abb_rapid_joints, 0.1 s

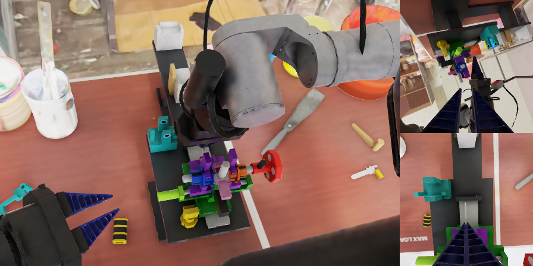R joints -90 -31 75 -98 -69 84 1, 383 1 223, 29 -1 -96, -4 -100 -1, 2. L joints 27 62 13 -123 128 51 13, 271 192 292, 38 -82 -43, 91 25 33, 21. Camera 38 198 856, 49 -26 -83, -28 -95 14
T_ROB_R: MoveAbsJ [-90.3,-31.5,75.0,-97.7,-69.5,83.8,0.7], vmax, fine, tool0;
T_ROB_R: g_MoveTo 2.0;
T_ROB_L: MoveAbsJ [27.2,62.4,12.9,-122.8,127.6,51.5,13.5], vmax, fine, tool0;
T_ROB_L: g_MoveTo 20.8;

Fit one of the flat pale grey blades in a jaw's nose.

T_ROB_R: MoveAbsJ [-90.1,-31.5,75.0,-98.5,-69.5,84.0,1.3], vmax, fine, tool0;
T_ROB_R: g_MoveTo 0.0;
T_ROB_L: g_MoveTo 21.5;
